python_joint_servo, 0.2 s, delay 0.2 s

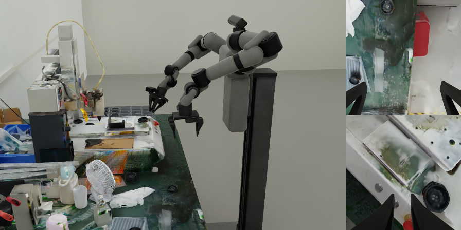R joints -29 81 -50 -132 52 32 -1, 398 -183 234, 46 37 -81, 70 -71 8, 20. L joints -65 101 -75 -129 -1 19 -64, 280 357 313, -4 2 -100, -100 -4 4, 89. Camera 472 1804 931, -9 -94 -34, -100 9 0
right.servo_j([-0.508, 1.408, -0.880, -2.296, 0.901, 0.556, -0.010])
right.gripper.move(0.020)
left.servo_j([-1.126, 1.768, -1.311, -2.247, -0.022, 0.323, -1.114])
left.gripper.move(0.089)

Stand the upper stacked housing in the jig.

right.servo_j([-0.510, 1.449, -0.868, -2.241, 0.919, 0.501, -0.016])
right.gripper.move(0.021)
